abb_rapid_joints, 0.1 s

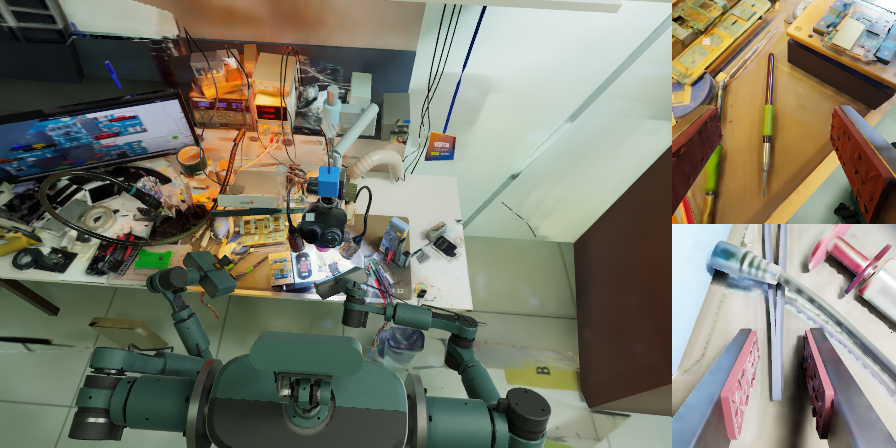R joints 144 -94 4 79 23 -69 -119, 472 -13 15, 52 27 -81, 46 -89 1, 20. L joints -98 -122 84 -133 -4 107 53, 439 283 101, 53 -49 -69, -68 -73 -1, 50. Camera -109 -40 1261, 53 2 -85, 7 -100 2
T_ROB_R: MoveAbsJ [144.0,-93.8,3.5,78.8,22.9,-69.0,-119.5], vmax, fine, tool0;
T_ROB_R: g_MoveTo 20.0;
T_ROB_L: MoveAbsJ [-98.0,-122.1,83.7,-132.5,-3.8,107.2,53.1], vmax, fine, tool0;
T_ROB_L: g_MoveTo 50.2;

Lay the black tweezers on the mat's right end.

T_ROB_R: MoveAbsJ [144.0,-93.7,3.5,78.8,22.9,-68.9,-119.5], vmax, fine, tool0;
T_ROB_R: g_MoveTo 0.0;
T_ROB_L: g_MoveTo 49.8;
